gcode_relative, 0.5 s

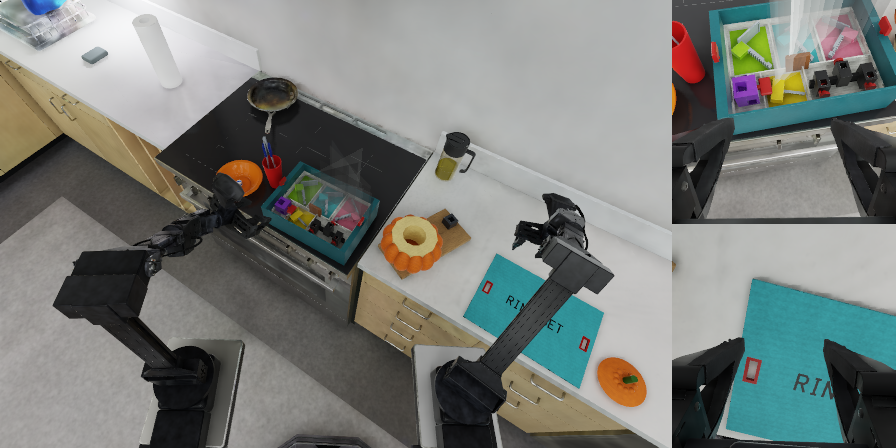R 412 -577 118, 13 1 -99, -34 -94 -6, 63. L 427 208 250, 61 -51 -60, -64 -77 0, 78. Camera -99 -23 1082, 51 2 -86, 5 -100 1

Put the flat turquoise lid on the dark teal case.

T1 G91 G1 X-11.4 Y-54.1 Z-26.6 A-1.3 B-0.3 C-6.2 S68.1
